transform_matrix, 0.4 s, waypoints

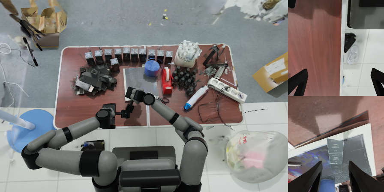R 469 54 56, 33 0 -94, 33 94 12, 39. L 295 190 143, -3 1 -100, -100 -2 3, 89. Camera 26 29 1272, 34 -2 -94, -2 -100 2
right matrix: -0.885 0.329 0.331 0.469 0.349 0.937 0.002 0.054 -0.309 0.118 -0.944 0.056; gripper: 0.039
left matrix: 0.016 -1.000 -0.026 0.295 -1.000 -0.016 0.010 0.190 -0.011 0.026 -1.000 0.143; gripper: 0.089

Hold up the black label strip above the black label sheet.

right matrix: -0.900 0.324 0.291 0.475 0.337 0.941 -0.006 0.053 -0.276 0.093 -0.957 0.016
